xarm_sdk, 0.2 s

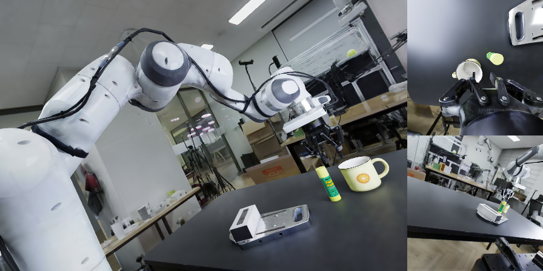R 727 -219 121, -2 -7 -100, -5 100 -7, 43. Camera -54 -478 339, 72 69 6, 64 -63 -44
arm.set_servo_cartesian([726.6, -218.7, 121.0, -175.8, -1.4, -177.0])
arm.set_gripper_position(434)

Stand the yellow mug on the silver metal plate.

arm.set_servo_cartesian([740.5, -213.8, 118.4, -175.8, -0.1, -176.5])
arm.set_gripper_position(426)
